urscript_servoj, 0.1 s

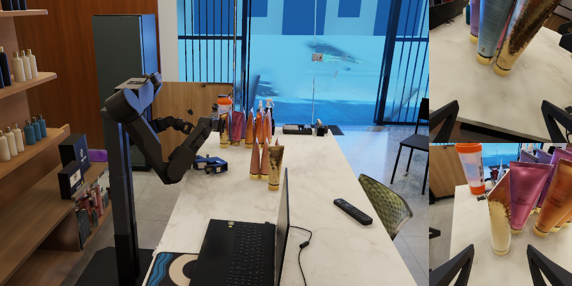R joints -33 0 44 -101 -37 15 56, 383 176 145, 27 89 -37, 96 -30 0, 65. L joints -31 -1 10 142 22 9 -43, 264 249 78, 93 3 -37, 15 -94 30, 100. Camera 577 -1761 759, -10 93 -34, 99 11 0
servoj([-0.5685, -0.0031, 0.7634, -1.7646, -0.6426, 0.2661, 0.9805]) # right
rq_move(90) # right
servoj([-0.5333, -0.0210, 0.1701, 2.4748, 0.3804, 0.1591, -0.7467]) # left
rq_move(1) # left

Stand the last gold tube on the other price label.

servoj([-0.5810, -0.0210, 0.7714, -1.7363, -0.6357, 0.2671, 0.9707]) # right
rq_move(87) # right
